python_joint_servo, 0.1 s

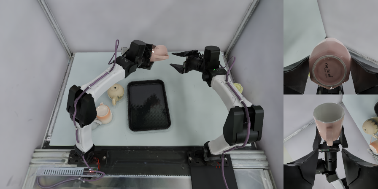R joints 6 88 69 -7 -37 100, 420 -133 301, 66 67 -34, -51 8 -85, 51. L joints -35 111 101 -21 -13 -103, 478 -25 278, 81 -30 -50, 50 -8 86, 78. Camera -178 4 947, 52 3 -86, 2 -100 -2
right.servo_j([0.103, 1.537, 1.208, -0.114, -0.643, 1.737])
right.gripper.move(0.051)
left.servo_j([-0.617, 1.937, 1.759, -0.371, -0.229, -1.800])
left.gripper.move(0.078)

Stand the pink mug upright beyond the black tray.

right.servo_j([0.103, 1.537, 1.207, -0.113, -0.643, 1.737])
right.gripper.move(0.050)
left.servo_j([-0.619, 1.951, 1.768, -0.377, -0.233, -1.797])
left.gripper.move(0.037)
